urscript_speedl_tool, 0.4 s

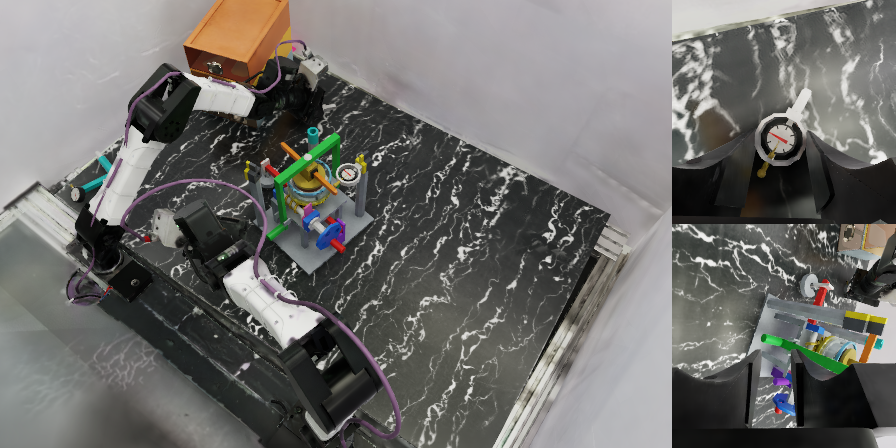R -191 924 555, -25 65 72, 25 -68 69, 30. L -46 1085 1028, 63 52 58, 68 0 -73, 48. Camera 1105, 1 85 53, 100 -1 0

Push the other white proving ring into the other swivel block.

speedl(in_tool([0.001, 0.000, 0.000, 0.01, 0.00, 0.00]), a=5) # right
rq_move(169) # right
speedl(in_tool([-0.001, 0.002, 0.000, 0.00, -0.01, 0.00]), a=5) # left
rq_move(245) # left
